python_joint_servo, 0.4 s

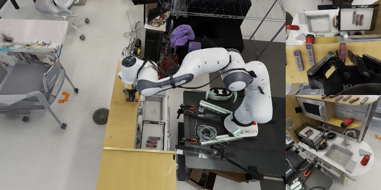R joints -5 31 9 -80 -5 109 4, 702 18 444, -2 1 -100, -2 100 1, 36. Camera 572 594 1469, 6 -51 -86, -99 -12 0
arm.servo_j([-0.090, 0.537, 0.155, -1.390, -0.095, 1.900, 0.064])
arm.gripper.move(0.036)

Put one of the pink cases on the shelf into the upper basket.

arm.servo_j([-0.090, 0.543, 0.154, -1.403, -0.096, 1.941, 0.070])
arm.gripper.move(0.035)
